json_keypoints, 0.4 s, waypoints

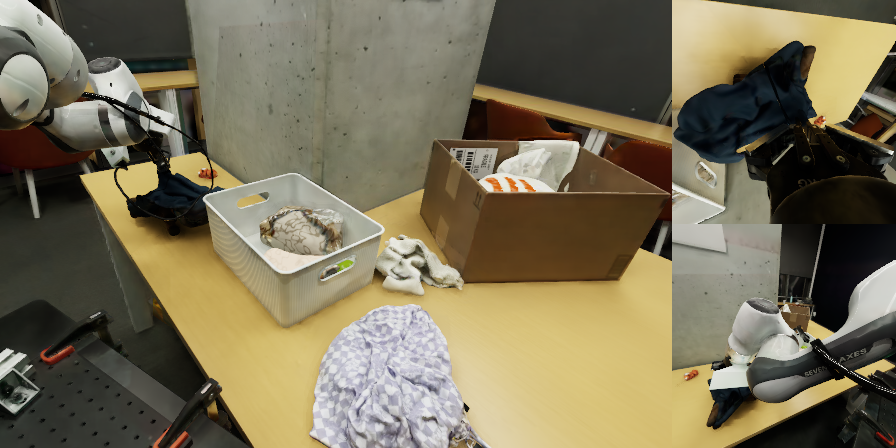R 738 484 166, 42 25 -87, 23 90 37, 10. Camera 159 -423 616, 74 43 -52, 53 -84 7
{"arm": {"points": [687.5, 454.5, 270.9, 734.3, 470.6, 160.5, 741.1, 498.0, 171.6]}}

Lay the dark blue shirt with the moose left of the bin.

{"arm": {"points": [686.0, 453.7, 275.1, 733.5, 474.3, 166.4, 738.1, 492.4, 173.6]}}
